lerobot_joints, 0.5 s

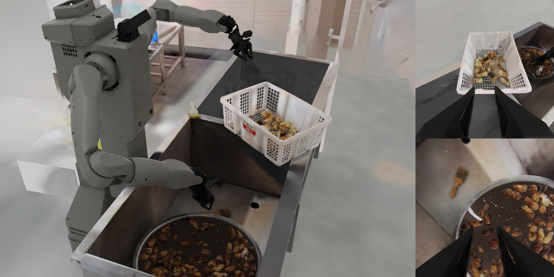R joints -61 -54 98 100 -66 -46 -1, 509 -182 -145, 18 22 -96, 79 -61 1, 43. L joints 68 104 -66 -116 80 35 24, 511 447 313, 66 -43 -61, -55 -84 -1, 39. Camera 968 -1457 1149, -28 78 -56, 94 34 0
{"right_j1.pos": -60.6, "right_j2.pos": -54.2, "right_j3.pos": 98.4, "right_j4.pos": 100.1, "right_j5.pos": -65.6, "right_j6.pos": -45.9, "right_j7.pos": -1.4, "right_grip.pos": 48, "left_j1.pos": 67.9, "left_j2.pos": 104.1, "left_j3.pos": -66.0, "left_j4.pos": -116.2, "left_j5.pos": 80.4, "left_j6.pos": 34.8, "left_j7.pos": 24.4, "left_grip.pos": 43}

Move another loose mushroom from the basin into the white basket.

{"right_j1.pos": -55.0, "right_j2.pos": -54.0, "right_j3.pos": 96.9, "right_j4.pos": 94.3, "right_j5.pos": -58.9, "right_j6.pos": -42.9, "right_j7.pos": 3.7, "right_grip.pos": 48, "left_j1.pos": 67.9, "left_j2.pos": 104.1, "left_j3.pos": -66.0, "left_j4.pos": -116.2, "left_j5.pos": 80.4, "left_j6.pos": 34.8, "left_j7.pos": 24.4, "left_grip.pos": 45}
